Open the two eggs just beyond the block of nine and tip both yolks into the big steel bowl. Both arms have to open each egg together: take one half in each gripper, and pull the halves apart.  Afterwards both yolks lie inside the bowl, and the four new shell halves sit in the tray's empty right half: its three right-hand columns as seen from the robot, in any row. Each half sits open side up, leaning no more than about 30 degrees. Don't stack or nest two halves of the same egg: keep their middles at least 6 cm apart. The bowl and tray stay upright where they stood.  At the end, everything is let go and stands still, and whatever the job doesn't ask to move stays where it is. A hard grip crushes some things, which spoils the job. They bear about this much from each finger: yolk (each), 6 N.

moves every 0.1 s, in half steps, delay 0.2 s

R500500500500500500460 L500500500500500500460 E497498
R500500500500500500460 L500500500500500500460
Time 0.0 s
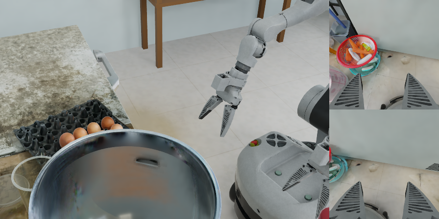C538 R544747544458587473447501585109e648641600 L603744449456585472444498583109e709641506 E500533

R500500500500500500460 L500500500500500500460
R500500500500500500481 L500500500500500500475
R500500500500500500492 L500500500500500500484
hold
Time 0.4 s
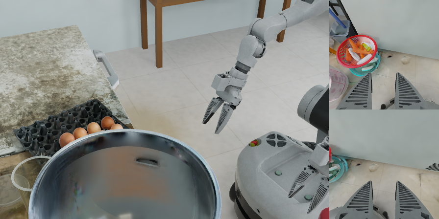C538 R544747544458587473447501585056e648641600 L603744449456585472444498583052e709641506 E500533

hold
hold
L488496504e497500498
L457484514503504507500e485502490
L410468531506510513500e468502479
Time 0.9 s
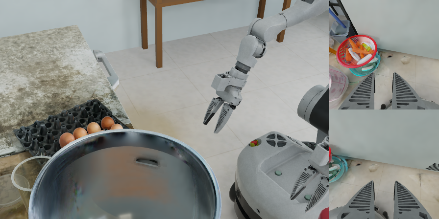C538 R544747544458587473447501585056e648641600 L601744450456585472444498583049e707642504 E500533

L368448547508514517500e450502467
L335426561510516521500e433500456
L320408572510520521500e421496445
L311392588509526523500e410488440
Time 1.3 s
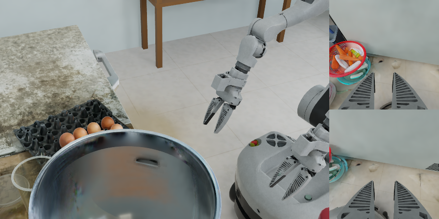C538 R544747544458587473447501585056e648641600 L578735460445581482452487587049e699641499 E500533

L314376599509530523500e402478435
L326366610508532520500e395466430
L346364616505536518500e390454427
L371368614501538513500e389440429
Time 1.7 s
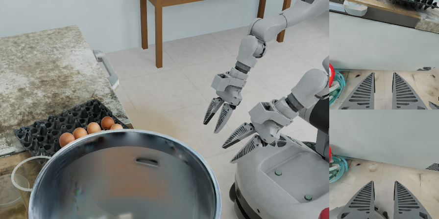C538 R544747544458587473447501585056e648641600 L541712485431572502475473593049e681637488 E500533

L400378604498538506500e389426429
L426390593493536503500e392412431
L451408570489534498500e401402436
L472426542486530493500e409392442
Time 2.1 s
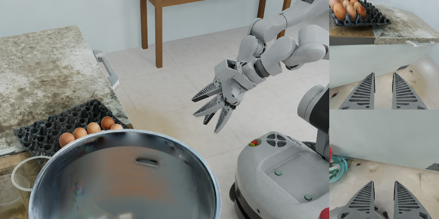C538 R544747544458587473447501585056e648641600 L521689513431568524504470595049e660624475 E500533

L488438514482524491500e420384447
L499448483482520488500e433380453
L505454453478514486500e442376461
L509458432477508484500e452376468
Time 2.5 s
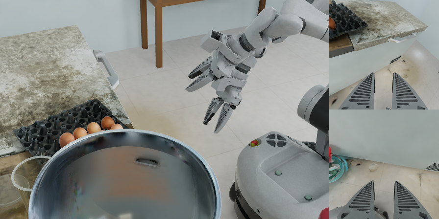C538 R544747544458587473447501585056e648641600 L521679522443576531521477595049e643603465 E500533

L510456413478504486500e464380474
L510452398480498487500e476386479
L512448395479494488500e485394483
L512446395481494489500e491402489
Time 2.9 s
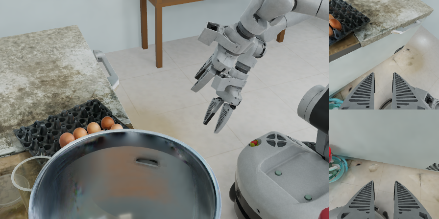C538 R544747544458587473447501585056e648641600 L526673506456587520522489597049e635578459 E500533

L509446403484492492500e496414492
L509448415487490494500e500426493
L507454428491492496500e502440497
L503462445493494496500e502456497
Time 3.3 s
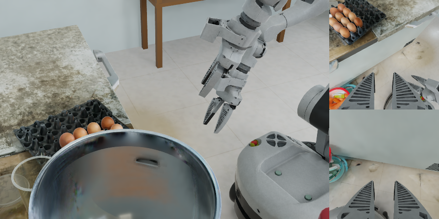C538 R544747544458587473447501585056e648641600 L529664489461592509516497599049e633563457 E500533

L502476468e500474500
L504490493e501488498
L504496501
hold
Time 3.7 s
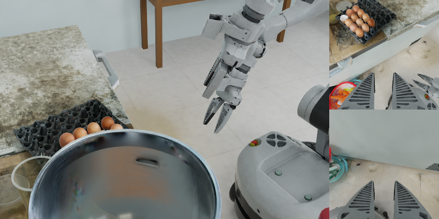C538 R544747544458587473447501585056e648641600 L529660483462592506514499599049e633557457 E500533

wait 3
R475478483497500505500e492502502
R408418439490496522500e468506508
R331332385478494543500e436510513
R287248351468494558500e410508519
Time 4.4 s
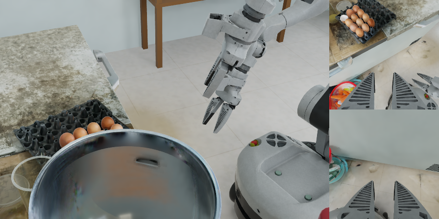C538 R538742539455584470446501584056e644641601 L530660483462592506514499599049e633557457 E500533

R365326407479496539500e438504514
R379298407478496541500e430500516
R375222374467494550500e403494522
R404290417475496538500e428494514
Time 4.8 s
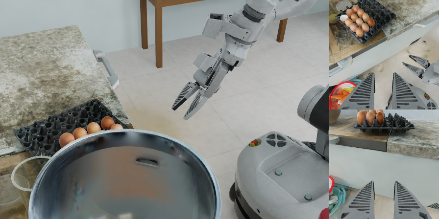C538 R505695512432555453442499582056e629642604 L530660483463592506514499599049e633557457 E500533

R434306437477496531500e430488516
R452280425472496532500e417482519
R454278438472498532500e418478518
R475362469483498518500e446484512
